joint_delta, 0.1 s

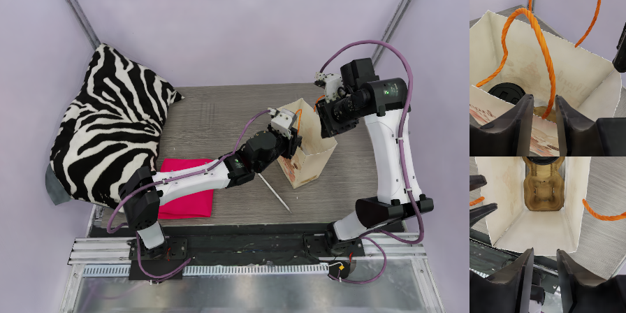R joints 9 87 118 -93 -6 -12, 265 -249 328, 43 19 -88, 40 -92 0, 24. L joints -64 99 78 16 -20 -12, 280 -164 289, 71 -70 -10, -68 -71 19, 23. Camera -170 9 952, 50 2 -87, -1 -100 -3

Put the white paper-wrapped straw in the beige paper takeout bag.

L501495502500506502501
